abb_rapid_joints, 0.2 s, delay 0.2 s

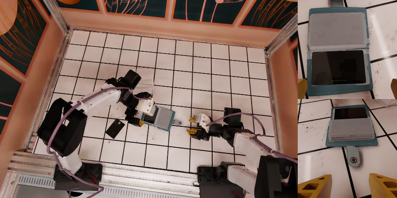R joints -2 76 17 -9 -57 -64, 207 -178 45, 25 82 -51, 95 -31 -2, 41. L joints -32 110 70 -41 36 74, 261 25 52, -21 -56 -80, -94 33 1, 93. Camera 17 12 868, 36 0 -93, 2 -100 1
T_ROB_R: MoveAbsJ [-1.8,76.4,17.5,-9.1,-56.8,-63.5], vmax, fine, tool0;
T_ROB_R: g_MoveTo 40.6;
T_ROB_L: MoveAbsJ [-32.1,110.1,70.2,-41.2,36.1,74.0], vmax, fine, tool0;
T_ROB_L: g_MoveTo 93.2;

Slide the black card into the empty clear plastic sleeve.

T_ROB_R: g_MoveTo 40.1;
T_ROB_L: MoveAbsJ [-30.6,100.0,66.6,-51.7,24.5,83.1], vmax, fine, tool0;
T_ROB_L: g_MoveTo 94.0;
